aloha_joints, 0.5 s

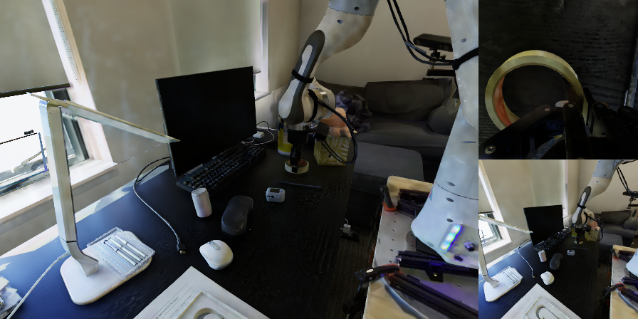R joints -10 22 -11 -139 17 161 -44, 445 -189 34, 1 1 -100, -17 99 1, 10. Camera 165 633 482, 50 -76 -43, -85 -53 -4
[-0.166, 0.389, -0.197, -2.432, 0.288, 2.816, -0.773, 0.12]

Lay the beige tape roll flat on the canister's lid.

[-0.110, 0.078, -0.327, -2.393, 0.058, 2.476, -0.625, 0.00]
